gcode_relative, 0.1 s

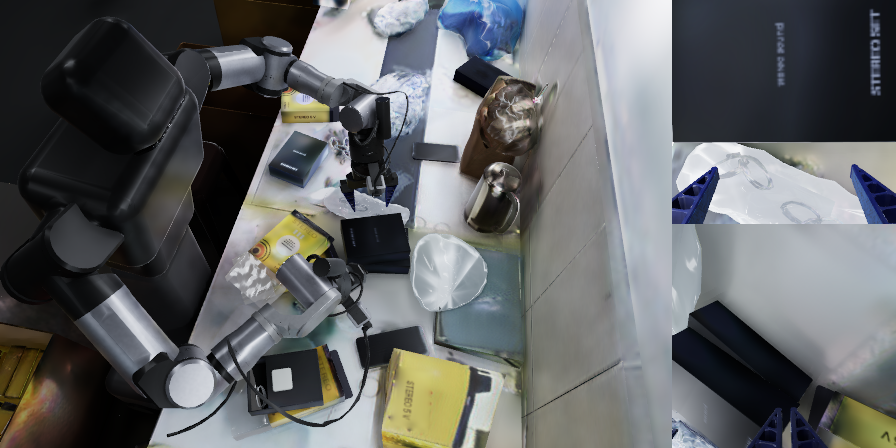R 425 29 126, 28 46 -84, -67 -53 -51, 8. L 428 272 119, 18 -37 -91, -94 -35 -5, 88. Camera 491 -474 1159, -11 54 -84, 98 21 0

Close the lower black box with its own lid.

T1 G91 G1 X7.2 Y8.3 Z-1.4 A0.7 B-0.8 C0.5 S6.8
T2 G91 G1 X0.0 Y0.0 Z0.0 A0.0 B0.0 C0.0 S89.5
